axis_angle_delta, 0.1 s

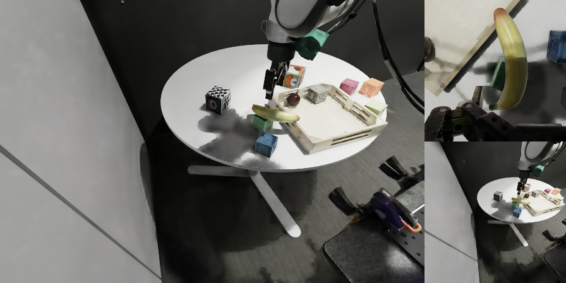R 591 124 157, -1 0 -100, -51 86 0, 86. Camera 146 532 534, 65 -26 -71, -43 -90 -7

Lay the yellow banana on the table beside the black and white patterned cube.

position: -0.1 0.0 -5.1; rotation: -0.05 -0.11 0.99 4.0
